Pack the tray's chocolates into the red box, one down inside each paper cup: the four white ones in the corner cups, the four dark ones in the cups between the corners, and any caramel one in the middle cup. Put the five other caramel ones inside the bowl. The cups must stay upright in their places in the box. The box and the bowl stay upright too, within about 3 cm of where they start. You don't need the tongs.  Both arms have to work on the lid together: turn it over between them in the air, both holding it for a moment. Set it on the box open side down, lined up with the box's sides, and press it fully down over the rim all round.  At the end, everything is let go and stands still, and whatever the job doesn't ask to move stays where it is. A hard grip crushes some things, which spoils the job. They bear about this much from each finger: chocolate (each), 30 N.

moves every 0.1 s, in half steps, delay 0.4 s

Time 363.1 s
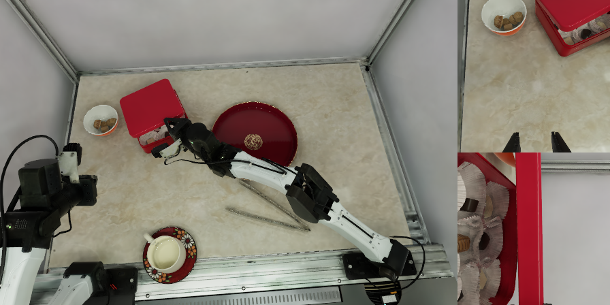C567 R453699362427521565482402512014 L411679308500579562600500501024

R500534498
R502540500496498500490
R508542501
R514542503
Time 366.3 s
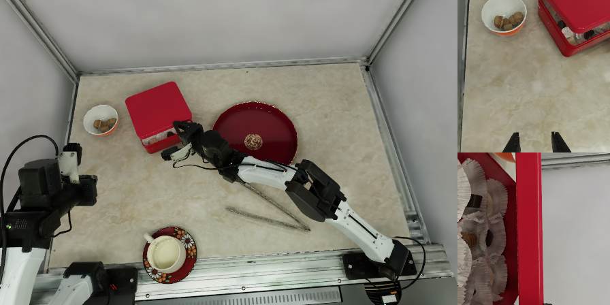C567 R459702361425512565495401512014 L411679308500579562600500501024

hold
hold
R502504502
hold
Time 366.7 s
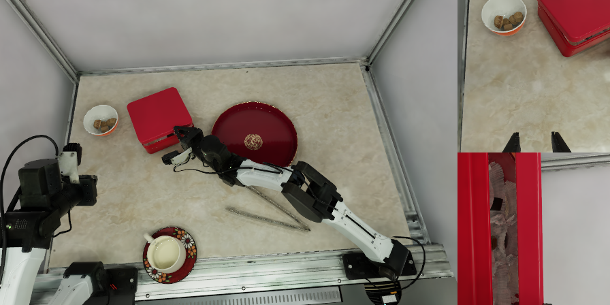C567 R459708359426514565494401514014 L411679308500579562600500501024

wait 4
R500502500498500498514
R500500500498500498505
R500500500498500498505
hold
R502496498
R504494494
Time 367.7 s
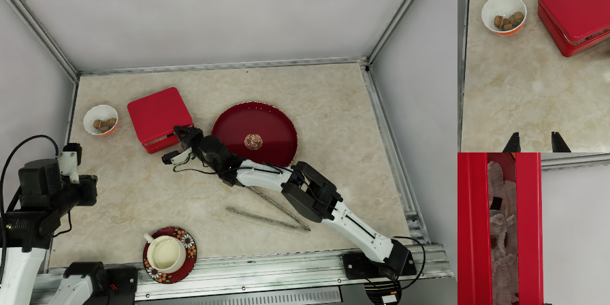C567 R459708360426514566494401514023 L411679308500579562600500501024

R509494491
R513492489
R513480485
R517480483
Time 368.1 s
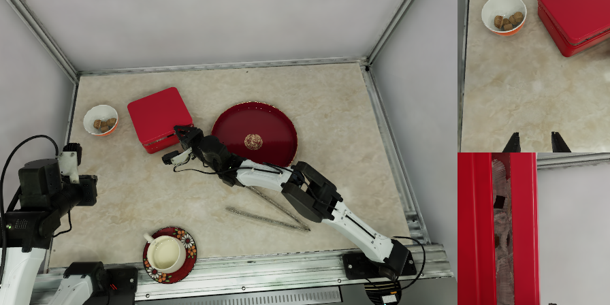C567 R459709360426515566493401515020 L411679308500579562600500501024

R519478479
R522472477
R513448483504498504500
R507420486507498511500
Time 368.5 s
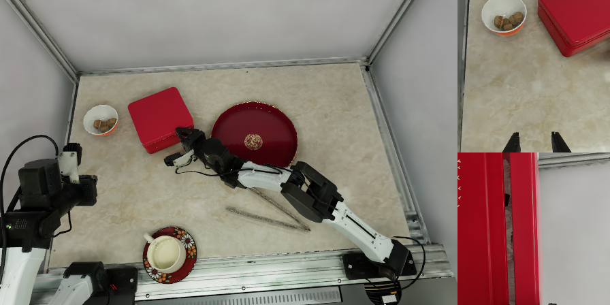C567 R461711358426515566493401515020 L411679308500579562600500501024

R505406490509498515500
R507410488509498515500
R509416489509500515500
R509422489509500513500
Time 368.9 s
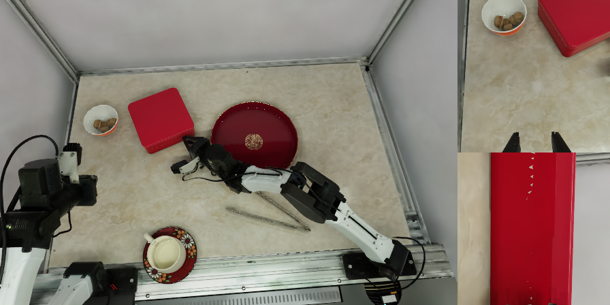C567 R465718355427523565486403519020 L411679308500579562600500501024

R504426494509500513500
R502428498507500511500
R498426502507500513500
R498428502507500511500
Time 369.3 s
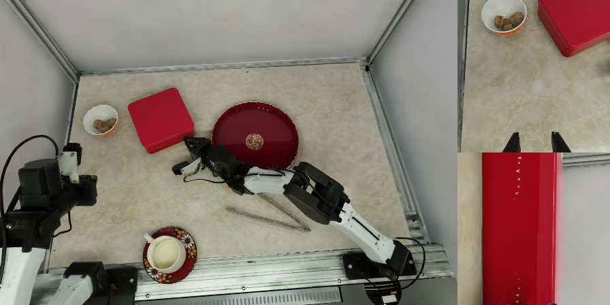C567 R466716353427521565488402518020 L411679308500579562600500501024

R498428502507500511500
R498428502507500511500
R498434502507500511500
R498452502505500508500
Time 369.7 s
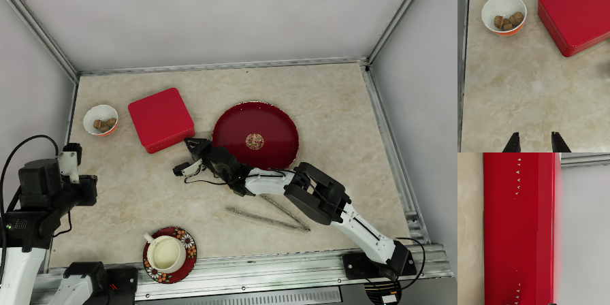C567 R467715352427521565488402518020 L411679308500579562600500501024

R500482500
R502510500
R502524498
R502522498
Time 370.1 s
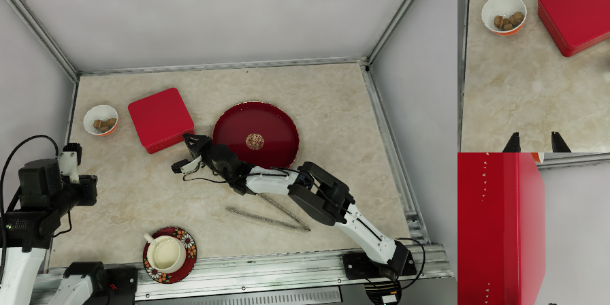C567 R466705353426514566494401515020 L411679308500579562600500501024

R500520500
R500520500
R500518500
R500518500
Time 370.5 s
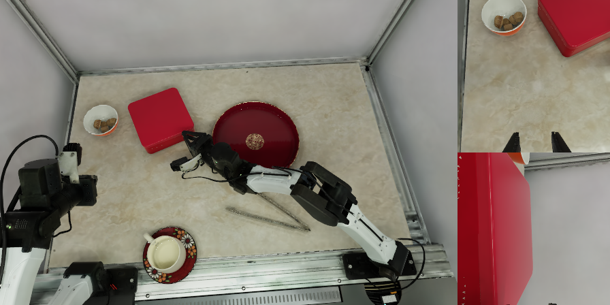C567 R466704353426513566495401514020 L411679308500579562600500501024

R500518500
R500516500
R500516500
R500516500
R500516500
R500514500
R500510500
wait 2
R498494500
R498494500
